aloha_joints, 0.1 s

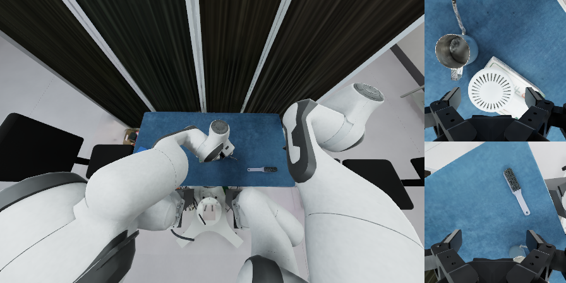R joints -37 -38 10 -147 7 109 42, 319 -396 331, -1 1 -100, -89 46 1, 85. L joints -7 -7 -37 -149 -7 143 48, 314 -51 149, 0 0 -100, -74 67 0, 85. Camera 99 -22 884, 35 0 -94, 2 -100 0
[-0.125, -0.121, -0.652, -2.599, -0.121, 2.502, 0.846, 1.00, -0.638, -0.655, 0.179, -2.566, 0.115, 1.905, 0.730, 1.00]

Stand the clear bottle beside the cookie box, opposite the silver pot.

[-0.153, -0.344, -0.568, -2.734, -0.279, 2.423, 0.979, 0.93, -0.638, -0.655, 0.179, -2.566, 0.115, 1.905, 0.730, 1.00]
